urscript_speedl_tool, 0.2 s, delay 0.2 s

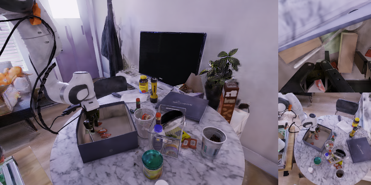R -289 541 629, 0 100 -1, 17 1 99, 49. Camera 571, -2 45 89, 100 4 0

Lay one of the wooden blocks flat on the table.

speedl(in_tool([0.001, 0.001, 0.003, 0.00, 0.00, 0.00]), a=5)
rq_move(113)
